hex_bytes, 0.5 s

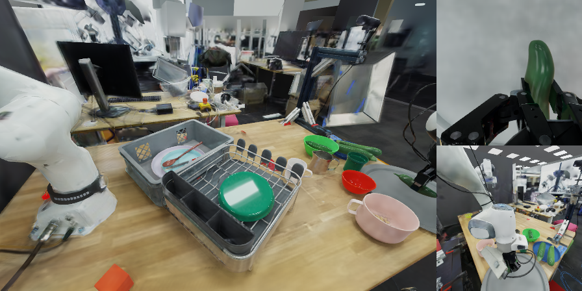R 724 451 442, 1 100 3, -92 2 -40, 26. Camera 520, 1 55 83, 100 -2 0

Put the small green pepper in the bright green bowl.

7FF8027F8800800800B4A
